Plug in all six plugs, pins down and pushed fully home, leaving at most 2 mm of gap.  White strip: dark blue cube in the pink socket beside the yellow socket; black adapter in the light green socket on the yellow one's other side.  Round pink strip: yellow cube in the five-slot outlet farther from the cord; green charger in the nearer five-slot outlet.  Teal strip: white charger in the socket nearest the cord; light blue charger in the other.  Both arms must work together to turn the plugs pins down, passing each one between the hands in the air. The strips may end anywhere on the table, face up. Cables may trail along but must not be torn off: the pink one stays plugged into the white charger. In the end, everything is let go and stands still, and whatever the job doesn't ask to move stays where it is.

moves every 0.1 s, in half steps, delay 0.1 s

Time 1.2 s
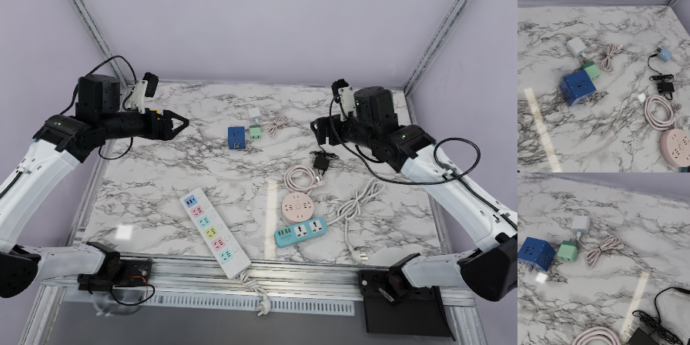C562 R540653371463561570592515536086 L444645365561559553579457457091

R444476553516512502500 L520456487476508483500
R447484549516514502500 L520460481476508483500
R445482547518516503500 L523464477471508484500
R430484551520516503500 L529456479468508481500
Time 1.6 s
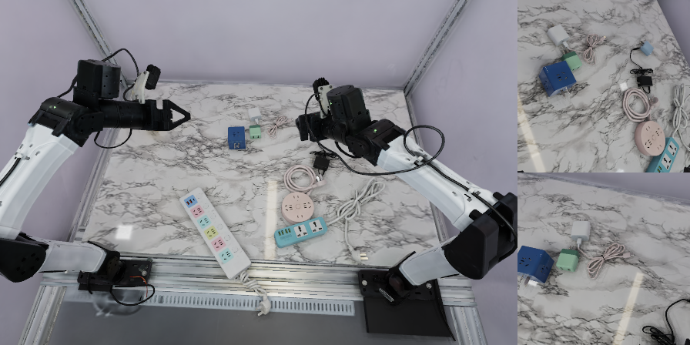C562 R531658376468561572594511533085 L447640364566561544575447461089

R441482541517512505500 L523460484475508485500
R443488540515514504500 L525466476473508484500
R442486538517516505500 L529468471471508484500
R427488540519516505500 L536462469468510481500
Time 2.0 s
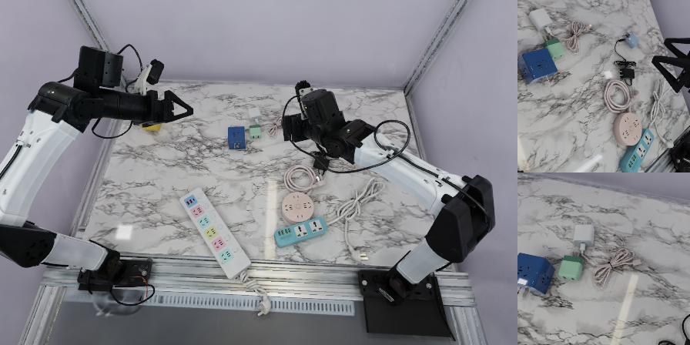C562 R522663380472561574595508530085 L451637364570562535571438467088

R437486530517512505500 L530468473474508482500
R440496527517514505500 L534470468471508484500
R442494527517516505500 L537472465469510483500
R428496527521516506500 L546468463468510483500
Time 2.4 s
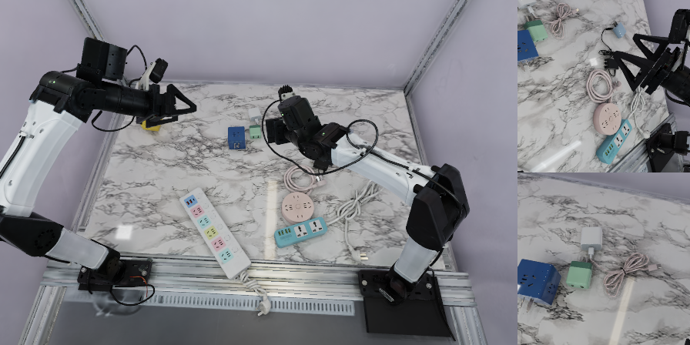C562 R512669383476560576596505527085 L454634362574562526567431475088

R436492521519512505500 L536472469473510484500
R438500514517512505500 L537476465471508486500
R442500515519514505500 L540476461469508485500
R431502516521516508500 L549472458467508484500
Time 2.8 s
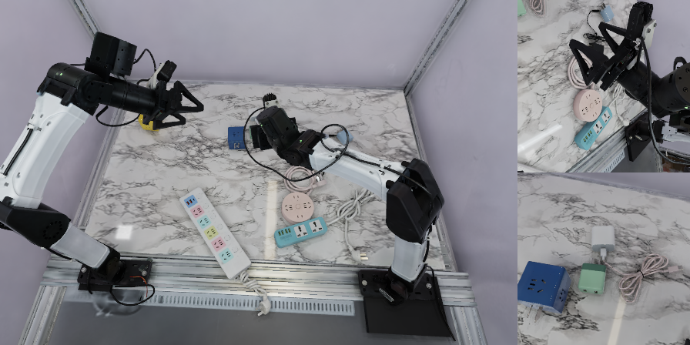C562 R503676383480559578597501524085 L459633359577561516564425483088

R440498512519514507500 L541474464473508486500
R442504507517512507500 L539478463470508487500
R443504505519514507500 L542480460468508489500
R434508504521516508500 L550480456464508488500
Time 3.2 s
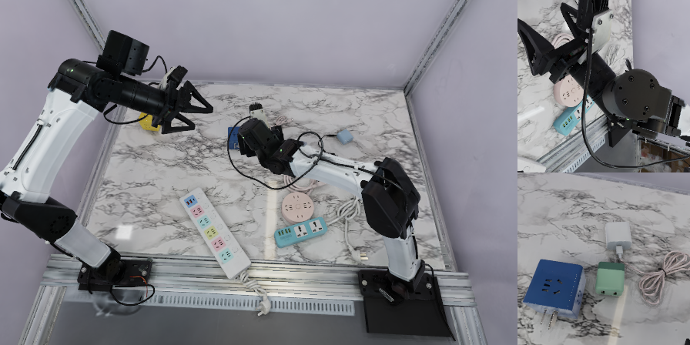C562 R494682382482557580597499522085 L465632356579560508561421491088

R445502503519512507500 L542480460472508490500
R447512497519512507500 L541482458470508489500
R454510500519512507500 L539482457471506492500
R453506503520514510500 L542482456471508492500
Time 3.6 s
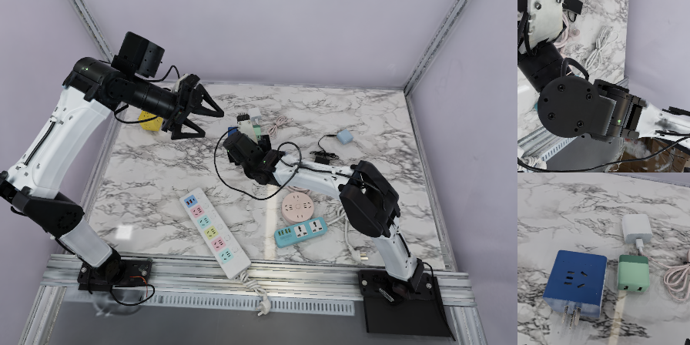C562 R486690381485553583598497520085 L472632351581559497559419502088

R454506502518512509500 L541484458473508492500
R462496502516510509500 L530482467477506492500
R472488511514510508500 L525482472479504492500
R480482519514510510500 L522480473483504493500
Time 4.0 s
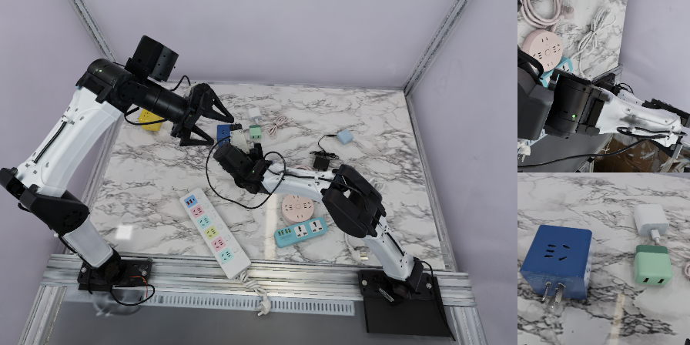C562 R480697379487550585598495517085 L477633347581558489559420510088

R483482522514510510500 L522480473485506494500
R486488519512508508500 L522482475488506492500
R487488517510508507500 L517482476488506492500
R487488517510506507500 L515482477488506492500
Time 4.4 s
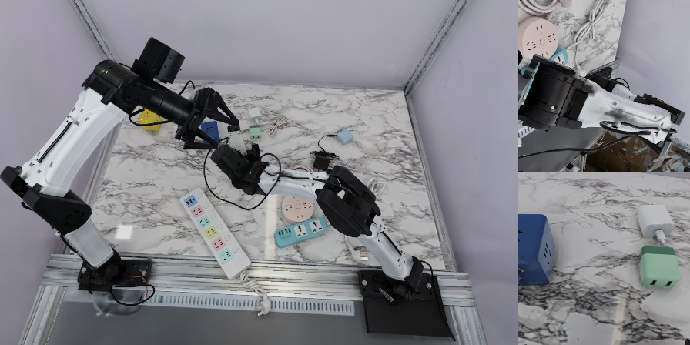C562 R478699380488549587599496516085 L479633345581557486559421515088

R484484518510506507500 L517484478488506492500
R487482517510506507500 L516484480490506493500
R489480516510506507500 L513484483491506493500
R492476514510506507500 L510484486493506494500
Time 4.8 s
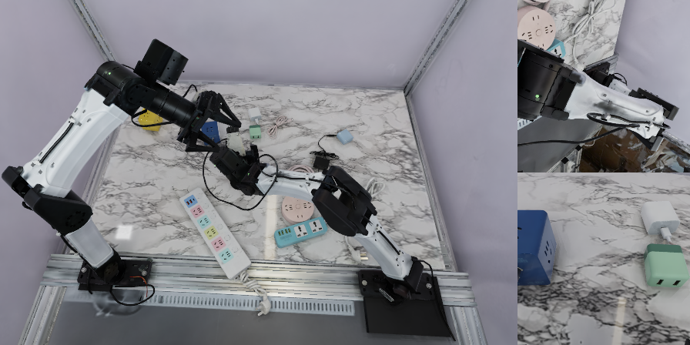C562 R477701381488548587599496516085 L481633343581557483559421518088

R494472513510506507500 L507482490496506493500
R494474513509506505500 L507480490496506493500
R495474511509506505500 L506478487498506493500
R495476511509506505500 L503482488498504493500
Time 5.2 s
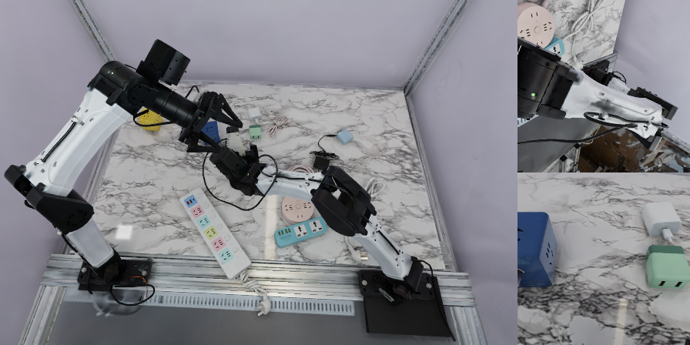C562 R477701382488547587599497515085 L482633343581556482558421519088

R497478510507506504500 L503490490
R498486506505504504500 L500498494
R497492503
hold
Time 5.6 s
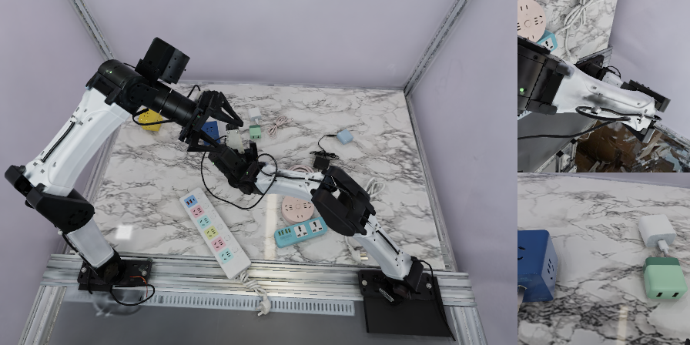C562 R477698383489544589599498513085 L482631342582554480557420519088

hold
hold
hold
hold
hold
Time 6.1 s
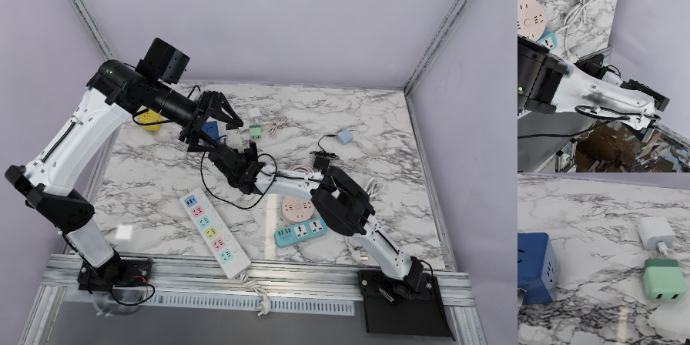C562 R477698383490544589599498512085 L482631341582553480557420519088

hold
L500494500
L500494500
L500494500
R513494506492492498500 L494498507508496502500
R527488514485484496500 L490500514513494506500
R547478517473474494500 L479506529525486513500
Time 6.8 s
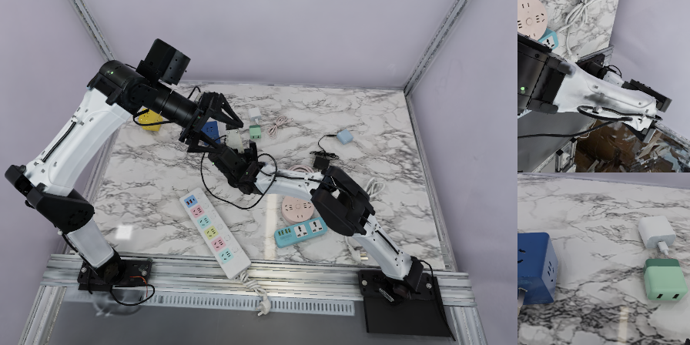C562 R476699383488544589599499513085 L482631341582554480557420519088

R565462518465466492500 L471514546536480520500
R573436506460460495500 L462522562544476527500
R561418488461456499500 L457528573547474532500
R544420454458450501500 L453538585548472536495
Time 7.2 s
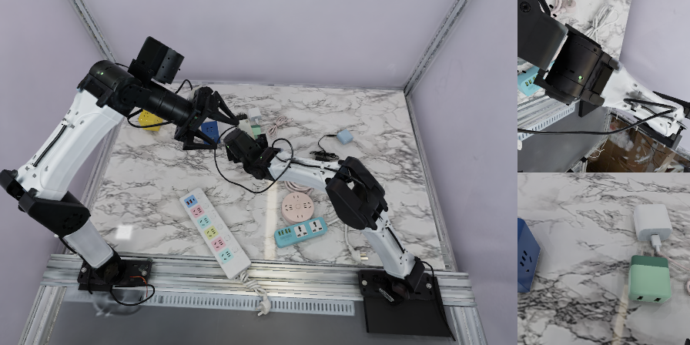C562 R485697388481558579597500524085 L479632345578562493562423514088

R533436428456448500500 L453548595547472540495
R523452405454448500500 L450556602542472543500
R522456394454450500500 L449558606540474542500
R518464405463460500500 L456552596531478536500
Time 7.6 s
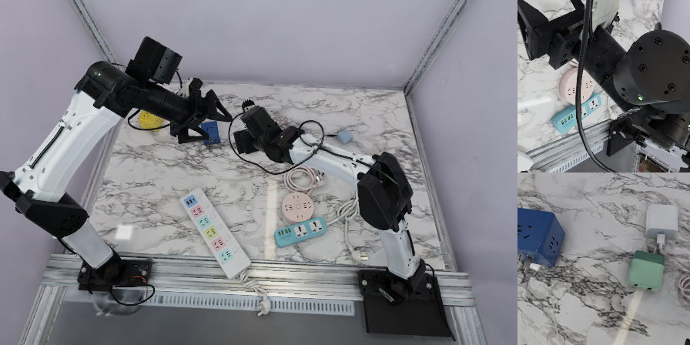C562 R488686382465570562590508542085 L473637354567573513573432508084

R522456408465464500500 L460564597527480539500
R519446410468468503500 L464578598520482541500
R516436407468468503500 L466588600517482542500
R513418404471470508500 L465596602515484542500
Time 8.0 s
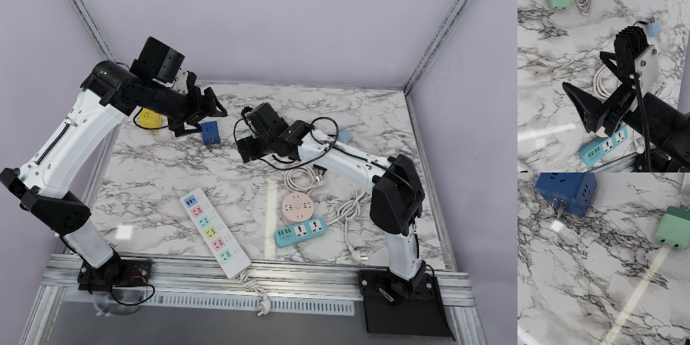C562 R490684370458580544584515552085 L469643362555580525581442508084

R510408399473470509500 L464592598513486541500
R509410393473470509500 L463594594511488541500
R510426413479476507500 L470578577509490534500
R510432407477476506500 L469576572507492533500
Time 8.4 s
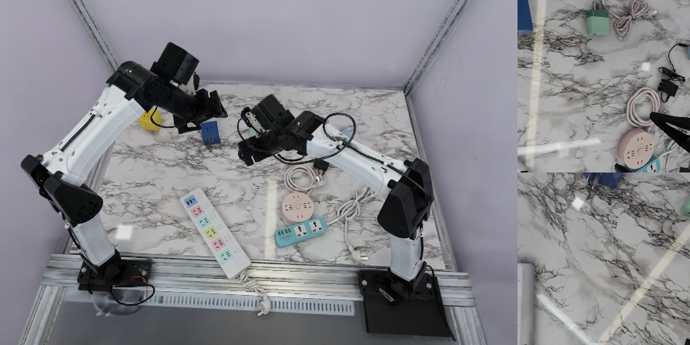C562 R491675360453583529578524557085 L466655372540587529589455511084

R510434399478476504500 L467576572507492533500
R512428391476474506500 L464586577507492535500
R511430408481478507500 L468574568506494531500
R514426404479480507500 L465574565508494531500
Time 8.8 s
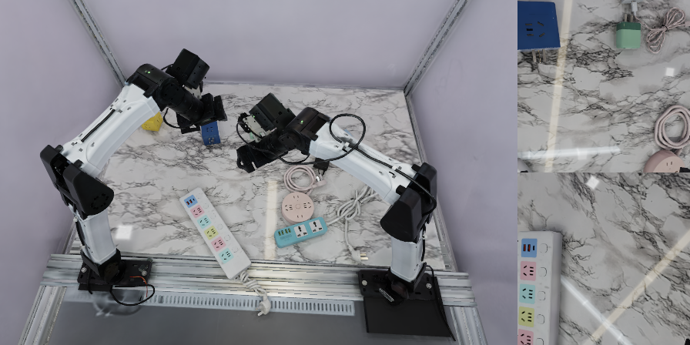C562 R490671351451585519574529560085 L464664377530591530593465513084

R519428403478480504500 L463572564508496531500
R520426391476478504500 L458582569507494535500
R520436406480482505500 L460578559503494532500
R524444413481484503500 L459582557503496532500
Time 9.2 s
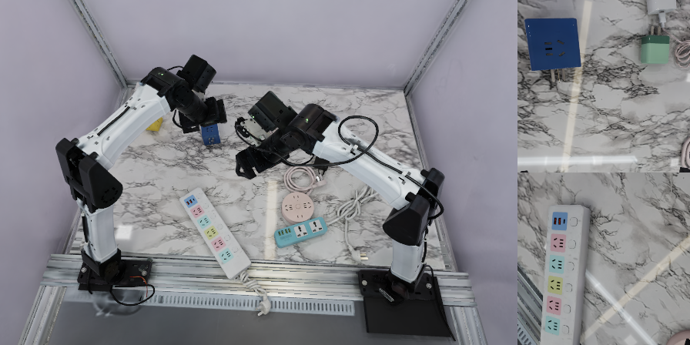C562 R490663340450586507569535563085 L461675384519594530596476514084

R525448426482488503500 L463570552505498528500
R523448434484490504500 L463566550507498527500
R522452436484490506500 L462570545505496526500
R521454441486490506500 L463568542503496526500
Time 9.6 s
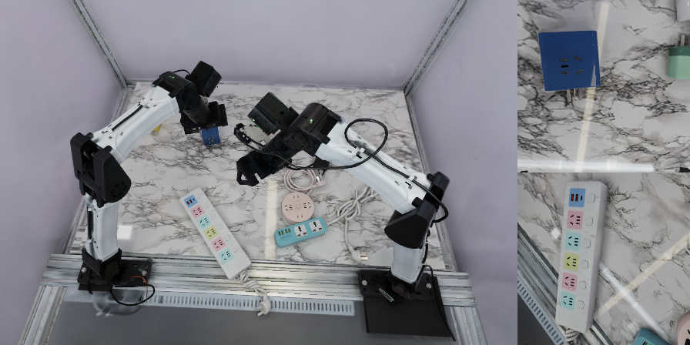C562 R491660333451587500567538564085 L459682388511595530598484514084

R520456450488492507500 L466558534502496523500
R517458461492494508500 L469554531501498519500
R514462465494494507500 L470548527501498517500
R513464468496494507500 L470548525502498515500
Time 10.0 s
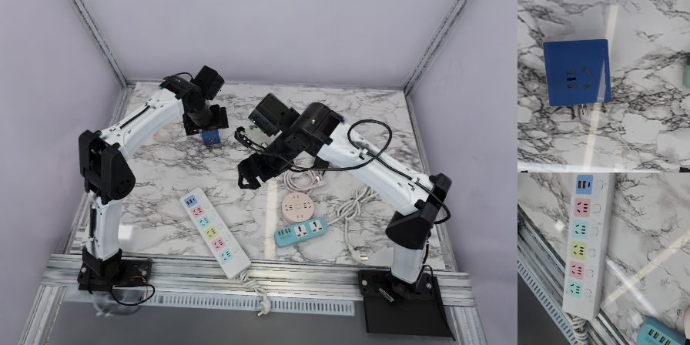C562 R492658329451587496566540563085 L458687390507595531598488515084

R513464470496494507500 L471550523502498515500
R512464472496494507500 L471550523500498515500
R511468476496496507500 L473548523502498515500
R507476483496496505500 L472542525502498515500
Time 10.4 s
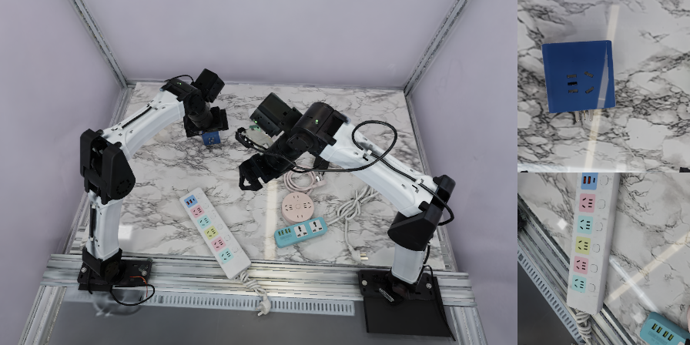C562 R493656327450587495565541564085 L457690391506595531598489515084

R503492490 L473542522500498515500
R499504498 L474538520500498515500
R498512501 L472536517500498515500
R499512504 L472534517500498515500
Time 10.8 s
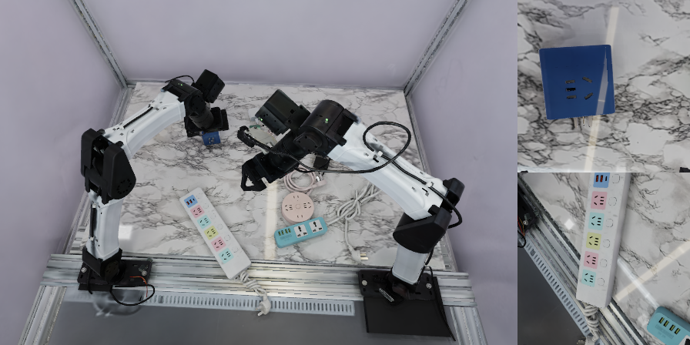C562 R494652325448585493563544564085 L457691392506595531598489514084

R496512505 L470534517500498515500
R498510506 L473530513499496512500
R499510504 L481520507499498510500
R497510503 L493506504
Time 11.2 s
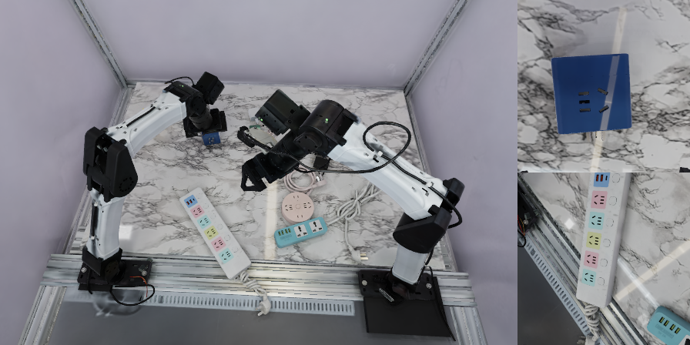C562 R494652325448585493563544564085 L454695393502595531599493515084

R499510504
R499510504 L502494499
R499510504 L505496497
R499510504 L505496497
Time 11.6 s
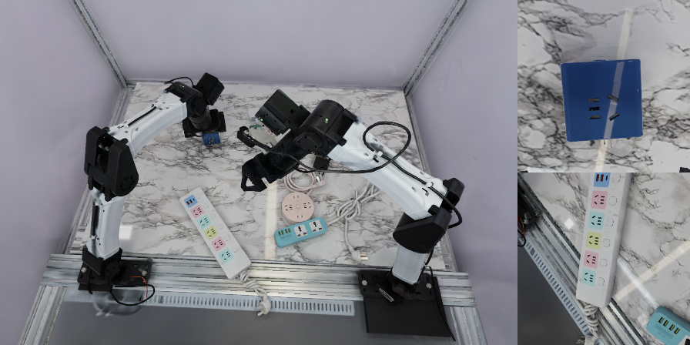C562 R494652325448585493563544564085 L453696394499595531599496516084

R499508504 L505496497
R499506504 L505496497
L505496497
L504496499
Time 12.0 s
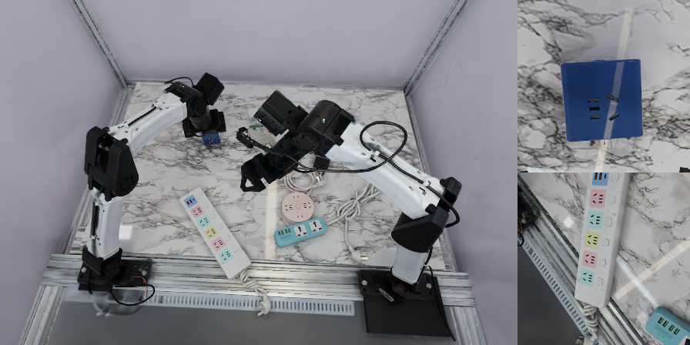C562 R494653325449586492563544564085 L453696394499595531599496516084

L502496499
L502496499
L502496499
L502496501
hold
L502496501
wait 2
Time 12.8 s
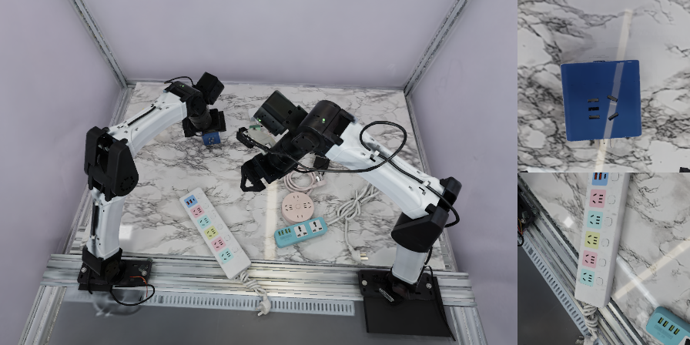C562 R494654325449586492563544564085 L453696394499595532599496516084

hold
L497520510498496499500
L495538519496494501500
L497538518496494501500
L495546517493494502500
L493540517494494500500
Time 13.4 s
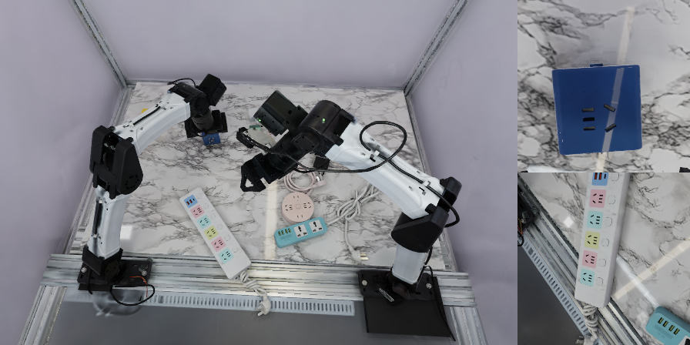C562 R494654325449586492563544564085 L454700395498596530599497516084

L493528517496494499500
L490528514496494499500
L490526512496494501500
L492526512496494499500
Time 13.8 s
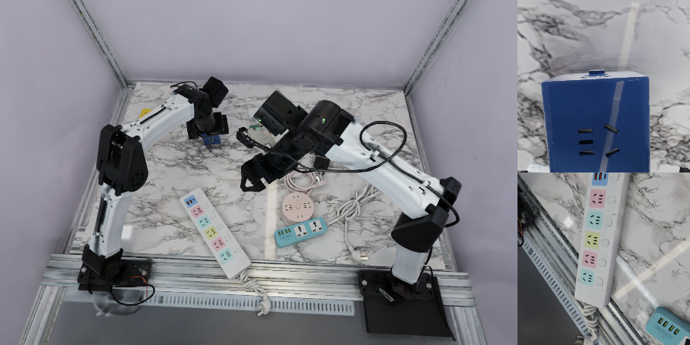C562 R494654325449586492563544564085 L454704397497596528599499517084

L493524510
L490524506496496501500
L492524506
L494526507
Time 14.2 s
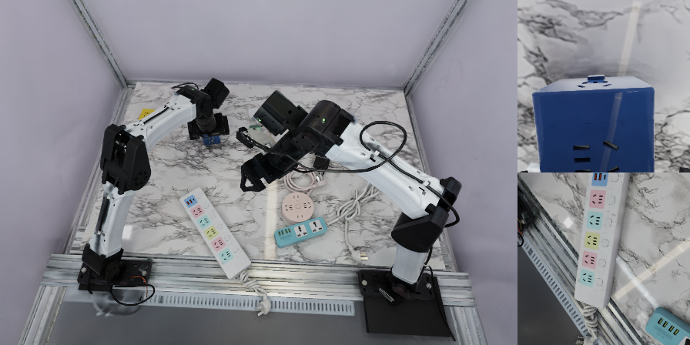C562 R494654325449585493563543564085 L454707398496596527599499517084

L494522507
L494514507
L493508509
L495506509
